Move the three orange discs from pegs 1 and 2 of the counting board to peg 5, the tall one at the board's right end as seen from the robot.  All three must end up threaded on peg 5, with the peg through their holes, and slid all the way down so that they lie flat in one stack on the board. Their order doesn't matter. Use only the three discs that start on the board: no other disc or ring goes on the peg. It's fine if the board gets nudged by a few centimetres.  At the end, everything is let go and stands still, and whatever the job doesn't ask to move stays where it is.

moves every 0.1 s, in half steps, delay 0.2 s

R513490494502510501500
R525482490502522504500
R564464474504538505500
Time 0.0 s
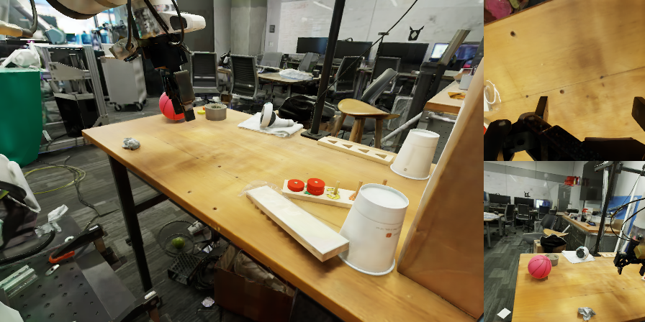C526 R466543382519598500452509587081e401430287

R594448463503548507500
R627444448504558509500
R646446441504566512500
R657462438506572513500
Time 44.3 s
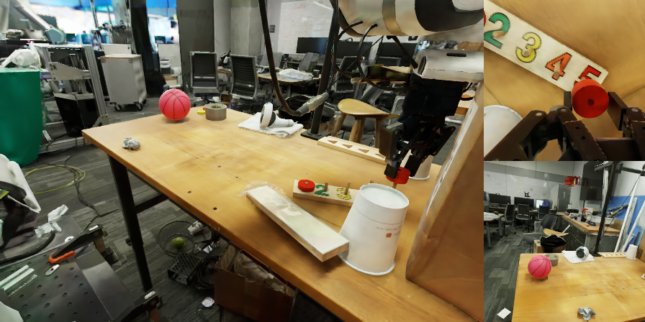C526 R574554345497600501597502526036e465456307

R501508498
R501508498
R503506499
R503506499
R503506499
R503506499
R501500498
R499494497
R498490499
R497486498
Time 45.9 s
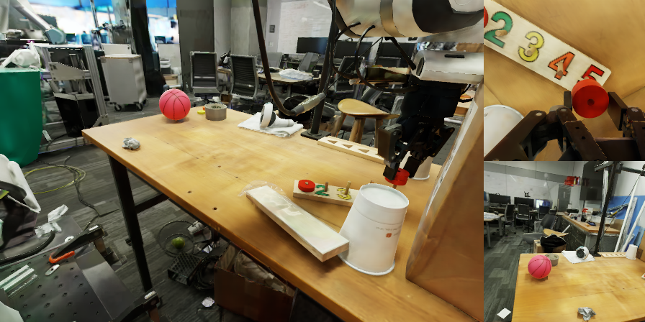C526 R573554344498600502597502526036e464455306

R489486498
R494486498
R497486501
R502486501
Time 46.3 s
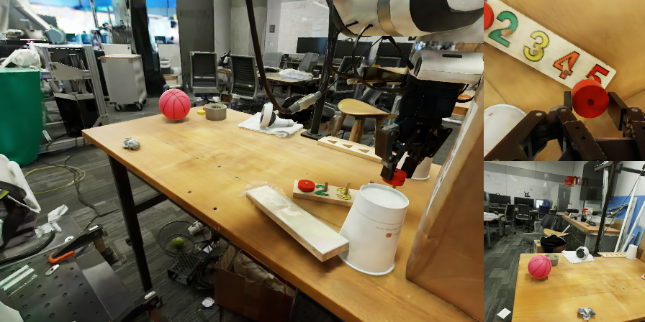C526 R572554344497600501597502526036e463455306

R507486504
R511488505
R513488506
R516490508501500498490
R518490509
R519492507
R518492509
R518494509
R518494509
R518494509
R518494509
R518494509
R516496508
R511500505
R505502503
hold
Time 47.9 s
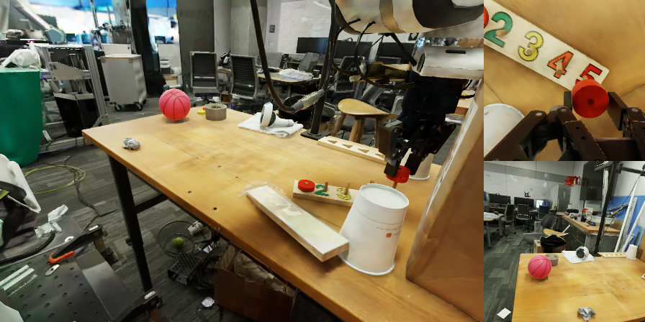C526 R574553345499600502597500526036e464455306

hold
R494498498
R494496498
R496496500
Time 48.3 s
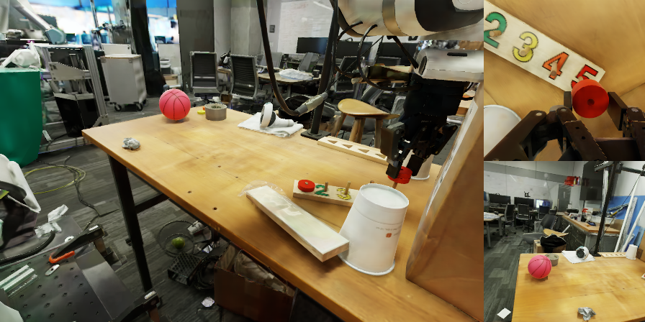C526 R575554345499600502597501526036e465456307

R496498500
hold
hold
hold
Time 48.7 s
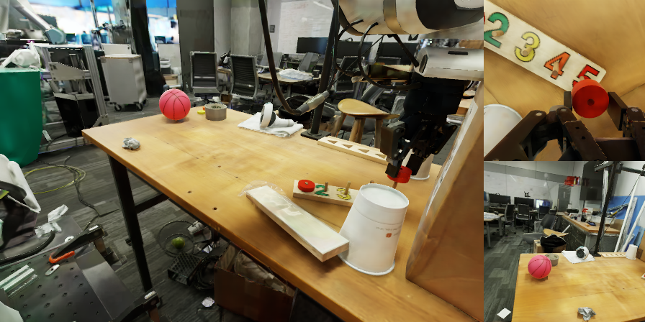C526 R574553345498600502597501525036e465456307

R498500499
R500502500
R500504500
R500506500
R500508500
R500510500
R498510499
R498512499
R498512499
R498512499499500502490
R498510499
R500508500
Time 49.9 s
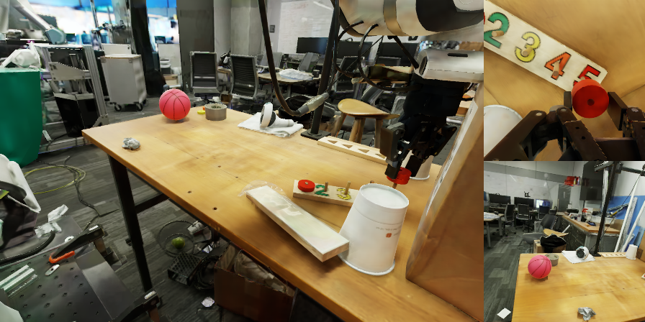C526 R574554345498600502597502525036e465456307

R500508500
R500508500
R500508500
R500508500
R500506500
R500506500
R502506501
R503504502
R503502502
R505500503501500498490
R505498503
R505496503
